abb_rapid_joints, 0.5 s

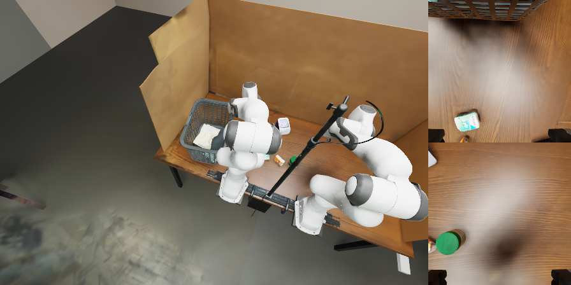R joints 0 -38 1 -158 -1 120 45, 331 -249 343, 0 -3 -100, 2 -100 3, 78. L joints 17 -29 -8 -159 -17 130 -35, 354 284 299, 4 -16 -99, 98 18 1, 77. Camera -515 193 1300, 50 20 -84, 37 -93 0
T_ROB_R: MoveAbsJ [0.1,-37.9,0.7,-158.5,-1.1,120.4,45.0], vmax, fine, tool0;
T_ROB_R: g_MoveTo 77.8;
T_ROB_L: MoveAbsJ [17.1,-29.0,-8.4,-159.1,-17.3,129.5,-34.7], vmax, fine, tool0;
T_ROB_L: g_MoveTo 77.2;

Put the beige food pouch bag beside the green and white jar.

T_ROB_L: MoveAbsJ [24.3,-33.5,-2.3,-158.6,-8.8,123.5,-27.5], vmax, fine, tool0;
T_ROB_L: g_MoveTo 78.0;
